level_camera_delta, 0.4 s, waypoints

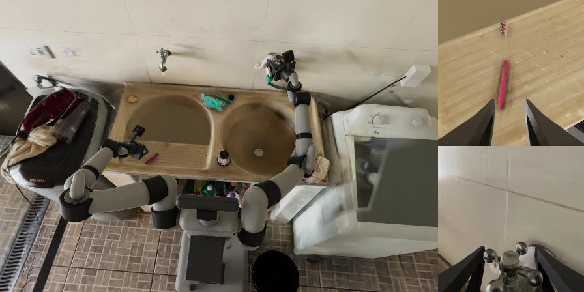R 251 843 896, -50 4 87, 86 -8 50, 47. L -355 1087 552, 31 88 36, 88 -13 -46, 29. Camera 1182, 0 88 47, 100 0 0

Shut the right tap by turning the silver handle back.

R502501499499545507498 L500501500500500501501
